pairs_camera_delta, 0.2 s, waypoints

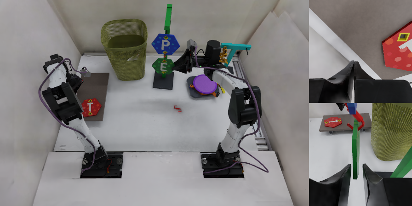R 99 -190 898, -100 -4 9, 8 -86 50, 22. L -457 -49 998, 5 35 93, 81 53 -24, 0. Camera 943, 0 -50 -87

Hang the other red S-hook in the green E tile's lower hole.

R: position x=+15 y=+3 z=+0 rotation rx=-0.4 ry=-0.3 rz=-0.4 grip=+1 | L: position x=+0 y=+0 z=+0 rotation rx=-0.1 ry=-0.1 rz=+0.0
